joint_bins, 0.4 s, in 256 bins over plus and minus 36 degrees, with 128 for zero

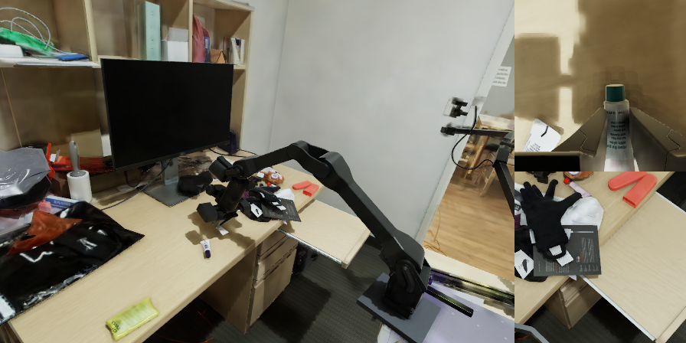R joints 11 147 113 -37 -6 13, 540 127 38, 30 17 -94, 1 -98 -18, 11. Camera -72 600 591, 63 -65 -41, -68 -73 11

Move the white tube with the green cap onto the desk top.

129 129 127 129 125 125 0
